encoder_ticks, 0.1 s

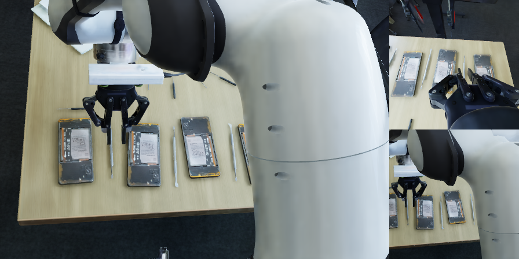R joints 17 50 0 -98 9 113 5, 467 180 46, -56 -3 -83, -9 100 2, 26. Camera -32 211 850, 53 -21 -82, -9 -98 19
2246,2614,2050,937,2147,3336,2104,26

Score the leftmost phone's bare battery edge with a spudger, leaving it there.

2254,2633,2049,955,2154,3341,2133,26
